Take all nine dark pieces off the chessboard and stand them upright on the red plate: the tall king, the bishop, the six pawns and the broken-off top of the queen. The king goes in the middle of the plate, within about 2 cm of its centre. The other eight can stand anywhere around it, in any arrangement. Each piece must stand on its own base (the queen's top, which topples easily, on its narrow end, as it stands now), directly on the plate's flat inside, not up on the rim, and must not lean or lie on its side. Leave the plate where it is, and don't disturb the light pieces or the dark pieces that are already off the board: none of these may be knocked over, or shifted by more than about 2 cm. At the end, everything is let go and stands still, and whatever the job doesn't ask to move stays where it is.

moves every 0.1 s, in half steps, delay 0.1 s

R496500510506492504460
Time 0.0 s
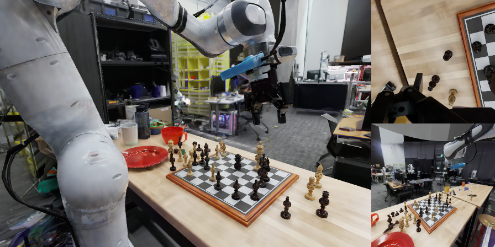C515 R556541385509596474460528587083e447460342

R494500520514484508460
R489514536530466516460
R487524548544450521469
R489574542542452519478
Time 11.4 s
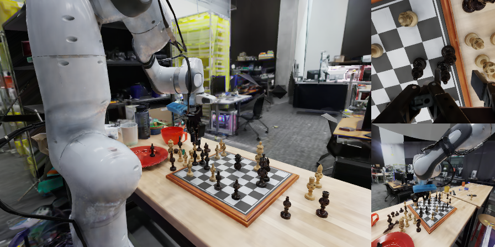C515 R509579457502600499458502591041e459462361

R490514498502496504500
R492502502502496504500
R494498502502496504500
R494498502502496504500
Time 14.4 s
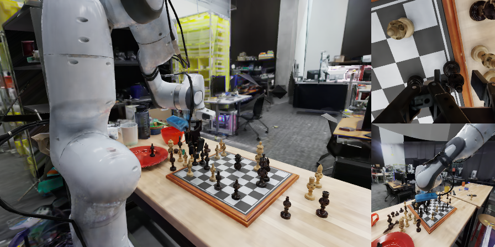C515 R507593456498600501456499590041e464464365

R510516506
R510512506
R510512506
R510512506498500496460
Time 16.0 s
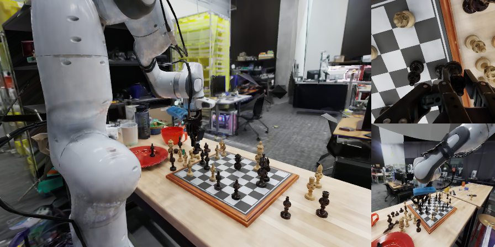C515 R506575459502600500456501590021e458462360

R324404529500488504490
R306454529498486506490
R302484529498486506490
R306504529496486506490
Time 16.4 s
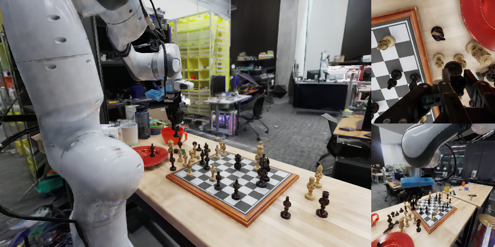C515 R480564466503600501449500586021e449461355

R310514527496486506490
R314532529496488508490
R321546535498488508490
R343576538498492506490
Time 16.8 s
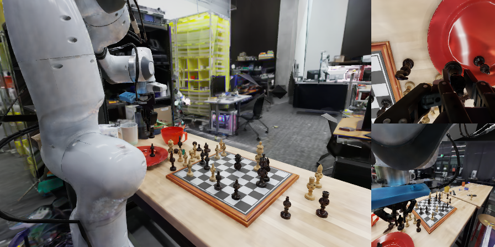C515 R456567469503600500444501583021e447461356

R363600538498494506490
R408612529498496504490
R444616523498498506490
R474592514
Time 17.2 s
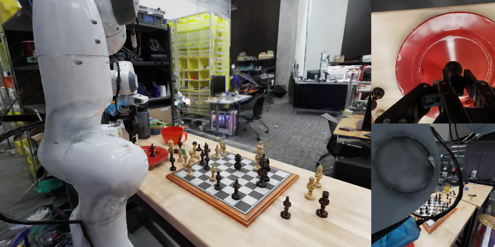C515 R436581473502600501441501581021e450463366

R490568508
R494534506
R498510504
R498496502
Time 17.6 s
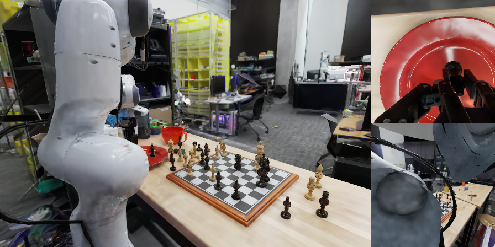C515 R434593474499600500441500581021e455466374

R498492502
R498492502
R498492502
R498492500
R500492500
R502494498
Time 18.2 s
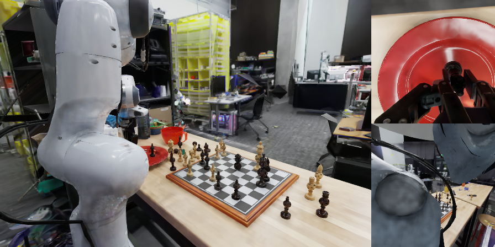C515 R434592475499600500441499581021e455466375

R504494498
R502496496
R502498496
R500498496
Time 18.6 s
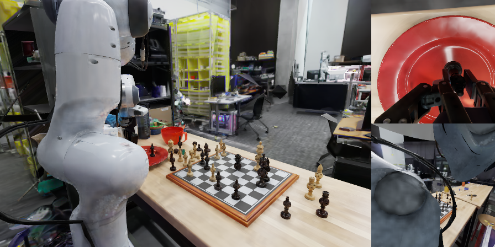C515 R434592475500600501441499581021e455466374

R500500494
R502500494
R502500494
R500500496
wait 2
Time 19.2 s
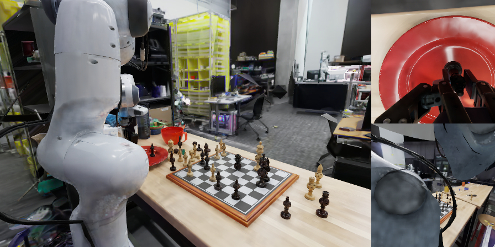C515 R434592475500600500441500581021e455466374

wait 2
R496516502
R492530504504500500490
R492544504
R494554506
R494552510
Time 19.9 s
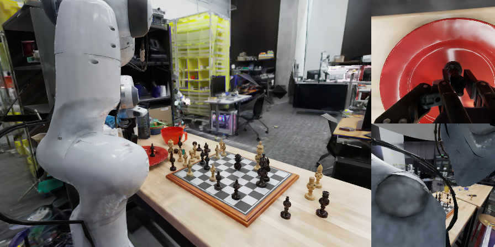C515 R434594474501600500441501581021e455466375

R496546512
R496532514
R494522516
R494518514504500502521
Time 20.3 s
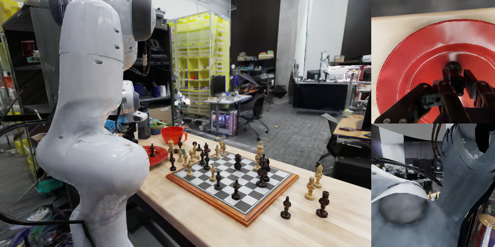C515 R434598473501600499441501581021e456468377

R494516514504500502521
R494514514504500502521
R494514516504498502514
R496490508502498502506
